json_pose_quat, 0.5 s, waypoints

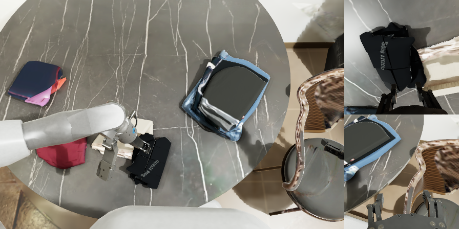R 356 -446 187, 75 29 -60, 35 -94 -1, 72. L 325 133 93, 0 -15 -99, 44 89 -14, 36. Camera 124 21 880, 38 2 -93, 5 -100 0
{"right": {"position": [0.356, -0.446, 0.187], "rotation": [0.085, -0.881, -0.156, -0.438], "gripper": 0.072}, "left": {"position": [0.325, 0.133, 0.093], "rotation": [0.020, 0.224, 0.971, -0.075], "gripper": 0.036}}

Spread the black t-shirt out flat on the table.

{"left": {"position": [0.319, 0.135, 0.053], "rotation": [0.018, 0.221, 0.972, -0.076], "gripper": 0.037}}
